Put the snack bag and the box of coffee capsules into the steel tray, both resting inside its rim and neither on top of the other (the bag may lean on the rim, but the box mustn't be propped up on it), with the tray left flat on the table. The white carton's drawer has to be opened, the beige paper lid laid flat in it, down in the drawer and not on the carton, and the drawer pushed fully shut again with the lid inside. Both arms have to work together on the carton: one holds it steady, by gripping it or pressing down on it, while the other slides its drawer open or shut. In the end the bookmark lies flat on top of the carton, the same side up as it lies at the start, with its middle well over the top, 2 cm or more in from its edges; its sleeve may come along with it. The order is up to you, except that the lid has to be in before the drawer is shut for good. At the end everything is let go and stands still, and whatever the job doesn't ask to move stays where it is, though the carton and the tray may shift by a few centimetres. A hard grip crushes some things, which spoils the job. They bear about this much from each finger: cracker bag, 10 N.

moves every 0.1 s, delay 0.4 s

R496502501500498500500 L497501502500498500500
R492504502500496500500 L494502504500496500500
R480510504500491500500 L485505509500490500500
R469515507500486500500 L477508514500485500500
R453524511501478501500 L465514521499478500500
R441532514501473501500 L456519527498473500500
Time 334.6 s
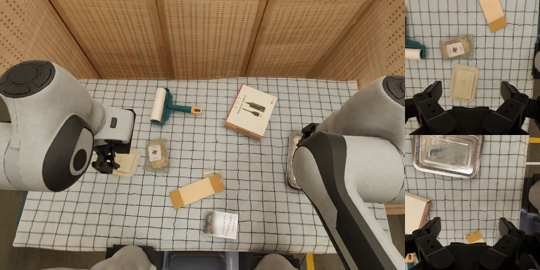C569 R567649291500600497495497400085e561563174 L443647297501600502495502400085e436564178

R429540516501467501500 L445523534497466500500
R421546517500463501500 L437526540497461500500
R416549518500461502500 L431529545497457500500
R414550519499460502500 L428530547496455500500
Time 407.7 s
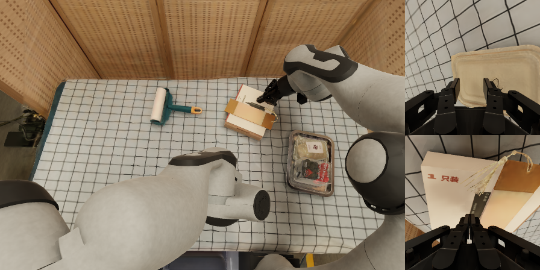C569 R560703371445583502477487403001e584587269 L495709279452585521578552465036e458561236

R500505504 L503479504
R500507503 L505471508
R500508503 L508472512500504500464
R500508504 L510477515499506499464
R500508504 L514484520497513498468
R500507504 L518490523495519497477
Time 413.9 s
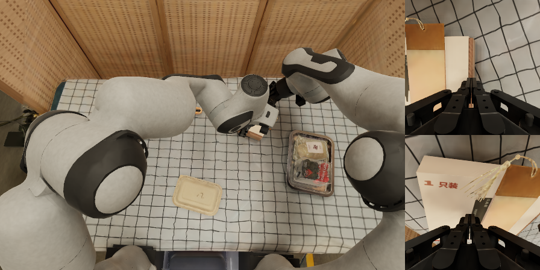C569 R560706371445583502477487404001e584588270 L544706338513599506459511409002e454584275

R501505504 L506510501
R501505504 L507511502
R501505504 L507512502
R501505504 L508513502
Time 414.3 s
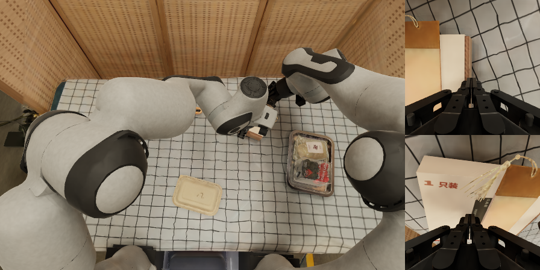C569 R560706371445583502477487404001e584588270 L543707337512599505460510409002e454584275

R501505504 L509514502
R501505504 L509512502
R501505504 L509511503
R501505504 L509509503
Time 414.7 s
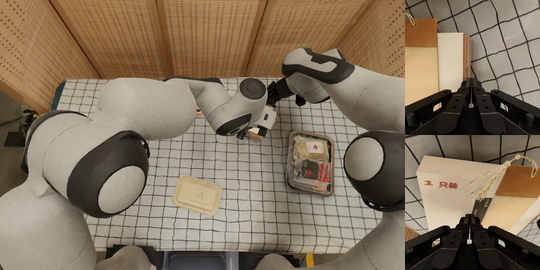C569 R560706371445583502477487404001e584588270 L543708337512599506460510409002e455585275

R501505504 L509508504
R501505504 L509507504
R501505504 L509507504
R501505504 L508507503
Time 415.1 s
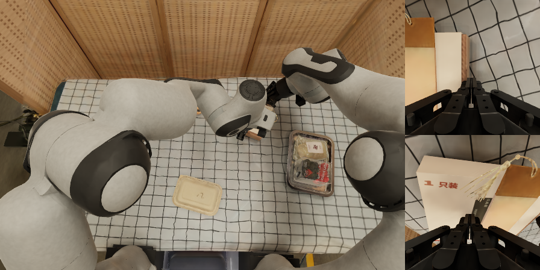C569 R560706371445583502477487404001e584588270 L543710336512599505460510409002e455585276

R501505504 L507506504
R500505503 L505504504
R500505503 L503501505
R500505503 L503501504
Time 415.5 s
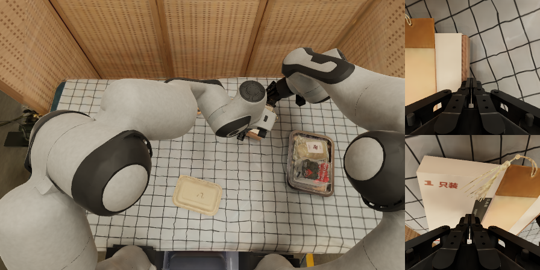C569 R560706371445583502476487404001e584589270 L544711336513599506461511409002e455586276

R500505502 L503501504
R500505501 L502501503
R500505500 L501501502
R500505500 L501501502
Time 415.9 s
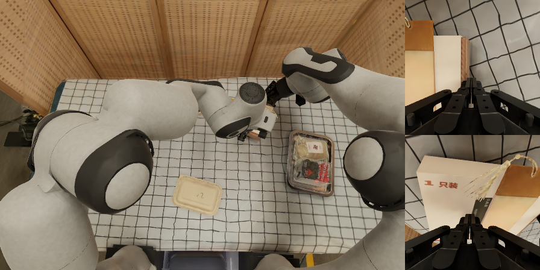C569 R560706372445583502476487404001e584589270 L544711337514599506461511409002e456586276

R500505499
R500505499 L499501498
R500505499 L497500494
R500505499 L495495492
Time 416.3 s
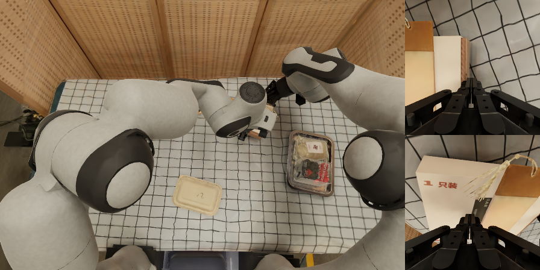C569 R560706372445583503477488404001e584589271 L545711337514599507461512409002e456587277

R500505499 L494490490
R500505499 L495481492
R500505499 L496473494
R500505499 L499472499
R499505498 L500473505500501501499
R499505498 L499480504
R499505497 L497488501
R499505497 L494494495498502503499
R499505497 L493497492497502503499
R499505497 L494497491497502503499
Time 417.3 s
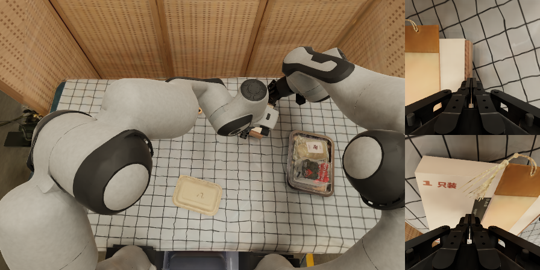C569 R560706373445583503477488404001e584589271 L547707340516598509462514408002e455586276

R499505497 L494496492497502503499
R499505497 L494496492497502503499
R499505497 L494496492498502502499
R499505497 L496495493498502502499
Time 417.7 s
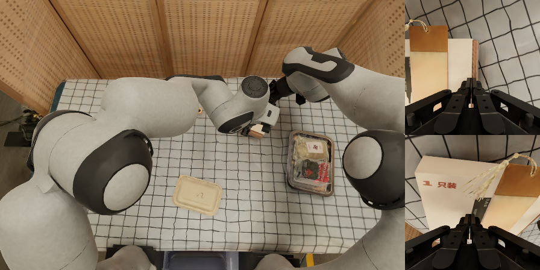C569 R560707373445583503477488404001e584589271 L547706340516598509462514408002e456586276

R499505497 L497494494
R499505497 L497494496
R499505497 L497495498
R499505497 L497496499
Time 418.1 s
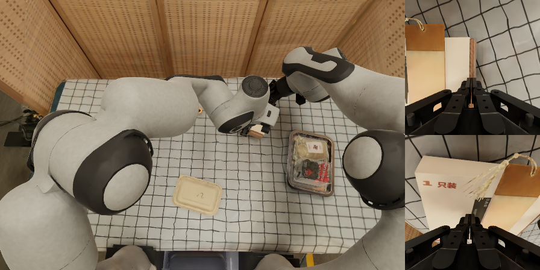C569 R560707373445583503477488404001e584589271 L546707340515599507461512409002e456586276

R499505497 L497499499
R499505497 L498501498
R499505497 L498502498
R499505497 L498502498
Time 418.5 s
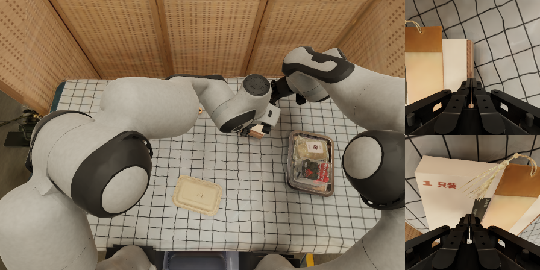C569 R560707373445583503477488404001e584589271 L546705339513599506460511409002e456585275

R499505497 L498501499
R499505497
R499505497
R499505497
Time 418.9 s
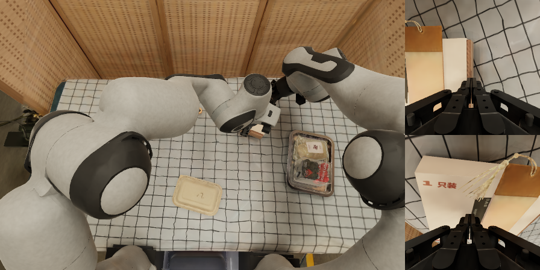C569 R560707373445583503477488404001e584589271 L546705338513599506460511409002e456585275

R499505497
R499505497
R499505497
R499505497 L502501500
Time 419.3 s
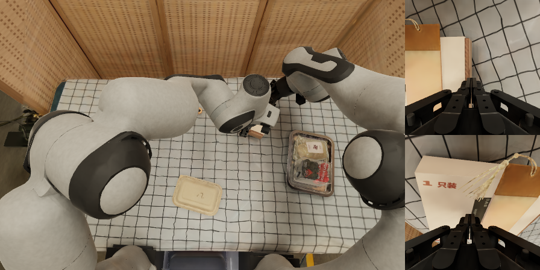C569 R560707373445583503477488404001e584589271 L545705338513599506460511409002e455585275

R499505497 L502501500
R499505497 L502501500
R499505497 L503502502
R499505497 L504504503500499499499
R499505497 L505506504
R499505497 L505508505500498500499
R499505497 L505510505
R499505497 L505512505
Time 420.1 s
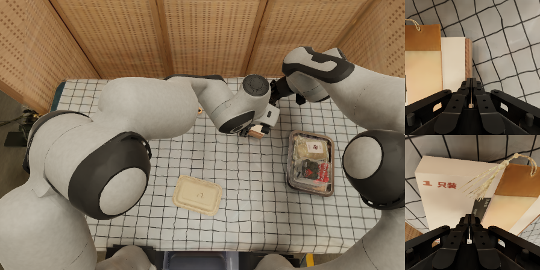C569 R560707373445583503477488404001e584589271 L545705338513599506460511409002e455584275

R499505497 L505513505
R499505497 L506514505
R499505497 L506514505
R499505497 L506514506
R499505497 L506515506
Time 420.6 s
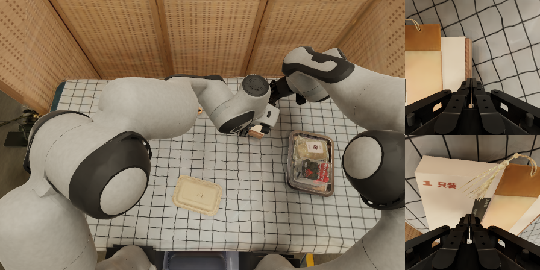C569 R560707373445583503477488404001e584589271 L545706338513599506460511409002e455585275

R499505497 L506515507
R499505497 L506513507
R499505497 L506510507
R499505497 L506508507
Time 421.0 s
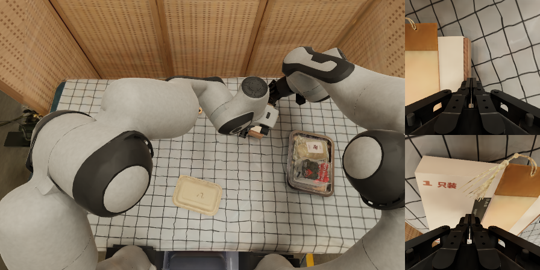C569 R560707373445583503477488404001e584589271 L545708338514599506460511409002e456586276

R499505497 L506508508
R499505497 L506507508
R499505497 L506507508
R499505497 L506507507
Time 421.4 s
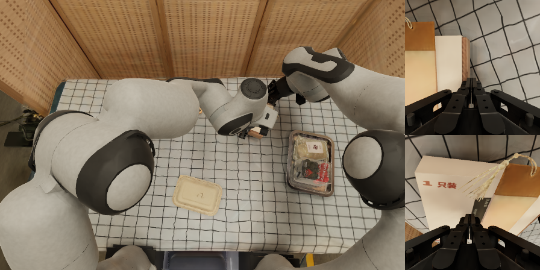C569 R560707373445583503477488404001e584589271 L545709338514599505461510409002e456586276

R499505497 L506507507
R499505497 L506507508
R499505497 L506507507
R499505497 L506505508
R499505497 L506503509
R499505497 L507501509
R499505497 L507500510
R499505497 L506501508
R499505497 L504502507
R499505497 L503505505
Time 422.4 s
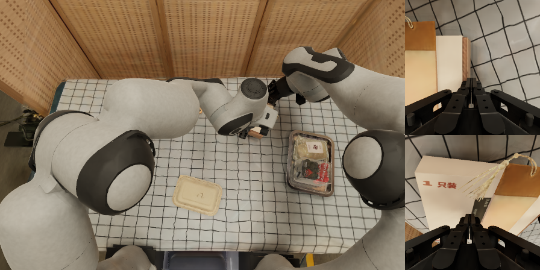C569 R560707373445583503477488404001e584589271 L545709338514599506461511408002e456586276

R499505497 L502508504
R499505497 L502510504
R499505497 L502511503
R499505497 L502509504
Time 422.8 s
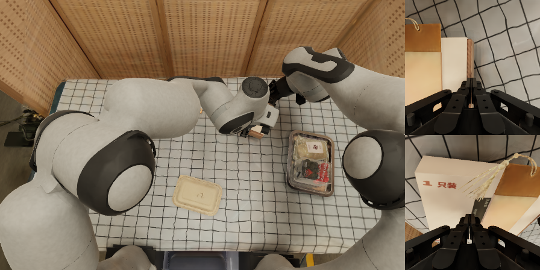C569 R560707373445583503477488404001e584589271 L546708339514599506461512408002e457586276

R499505497 L503507504
R499505497 L503507505
R499505497 L503507505
R499505497 L503507505
R499505497 L503507505
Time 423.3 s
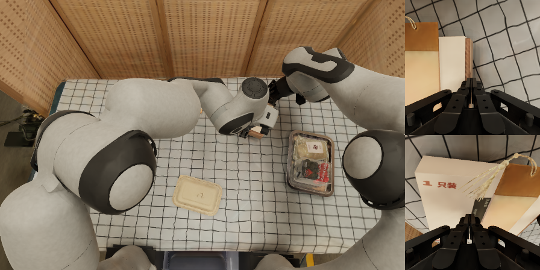C569 R560707373445583503477488404001e584589271 L546709339514599506462511408002e457586276

R499505497 L503507505
R499505497 L503507505
R499505497 L501507502
R499505497 L499507499
R499505497 L497507496
R499505497 L494507493
R499505497 L493507490
R499505497 L491507486
R499505497 L489507483
R499505497 L488507479
R499505497 L487507477
R499505497 L486507476
R499505497 L485507472
R499505497 L483507468
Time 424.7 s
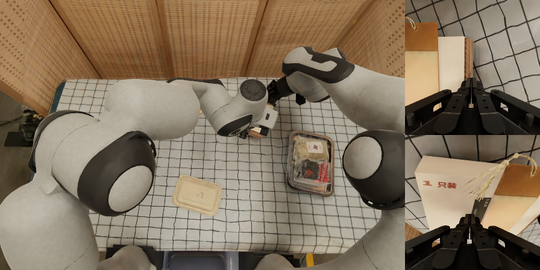C569 R560707373445583503477488404001e584589271 L545709338515599507462513408002e456585275

R499505497 L481507464
R499505497 L480507461
R499505497 L480506460
R499505497 L479506459
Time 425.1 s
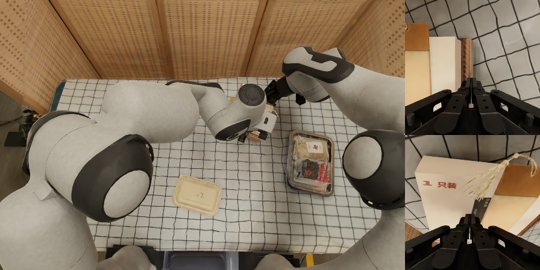C569 R560707373445583503477488404001e584589271 L544709334515599508462513409002e456583273

R499505497 L479506459
R499505497 L479506459
R499505497 L479506459
R499505497 L479506459
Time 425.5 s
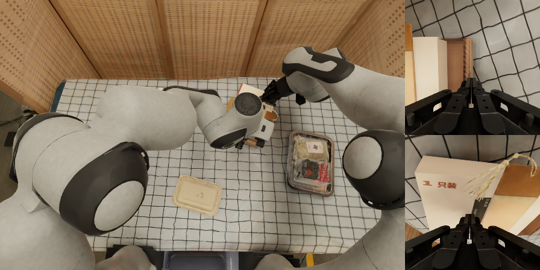C569 R560707373445583503477488404001e584589271 L541709327515599508462513409002e455579270

R499505497 L480506460
R499505497 L481505463
R499505497 L482505467
R499505497 L484505471
